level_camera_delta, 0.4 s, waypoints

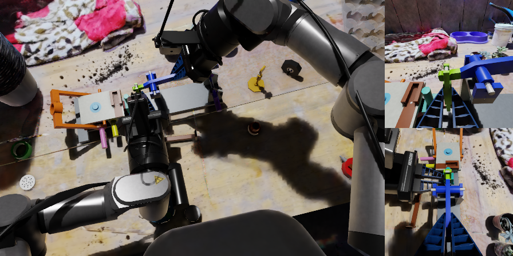R -42 693 358, -57 81 -14, -24 0 97, 8. L -134 755 330, -21 26 94, 98 0 22, 12. Camera 841, 0 95 31, 100 0 0

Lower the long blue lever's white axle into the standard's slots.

R501510500496500516492 L500500500500500500488
